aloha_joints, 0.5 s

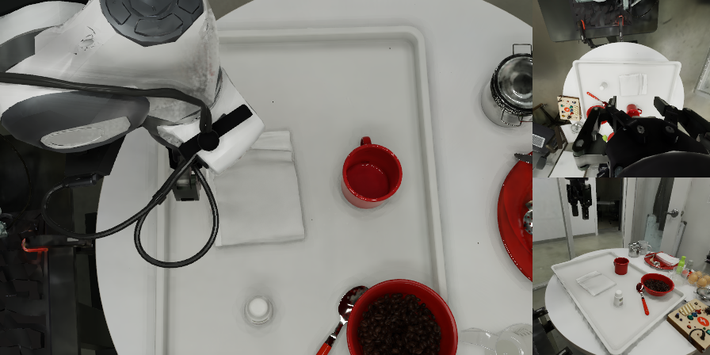R joints 2 -22 10 -137 3 114 17, 416 96 355, -2 -2 -100, 10 99 -2, 78. Camera 467 -159 1149, 4 26 -96, 99 -13 0
[0.034, -0.384, 0.183, -2.390, 0.056, 1.994, 0.288, 0.93]

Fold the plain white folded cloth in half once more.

[0.019, -0.256, 0.165, -2.483, 0.037, 2.221, 0.231, 0.85]
